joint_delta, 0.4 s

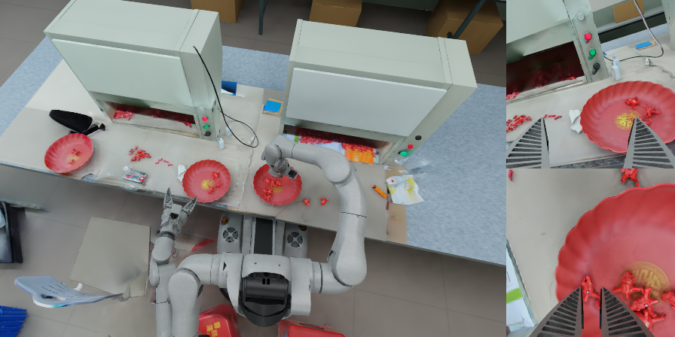R joints 25 -8 -124 -82 -54 63 30, 554 -77 59, 30 -19 -93, -79 51 -36, 24. L joints 147 -2 -40 -158 -8 24 -26, 361 391 147, 92 3 -38, -10 -95 -30, 119. Camera -118 33 1321, 48 3 -88, 8 -100 0

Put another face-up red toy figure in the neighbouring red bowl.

R502489495492481493489501
